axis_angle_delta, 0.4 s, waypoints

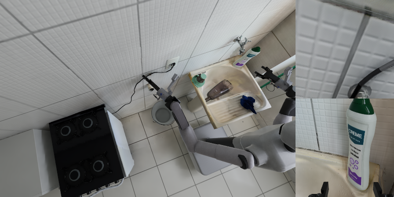R 468 -316 167, 92 27 -27, 28 -96 -1, 70. L 669 554 268, 92 38 -12, 0 -30 -95, 36. Camera 264 685 1194, 27 -10 -96, -34 -94 0

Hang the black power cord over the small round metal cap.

left position: -0.7 -0.7 0.4; rotation: 0.21 -0.49 -0.85 0.7; gripper: 3.7
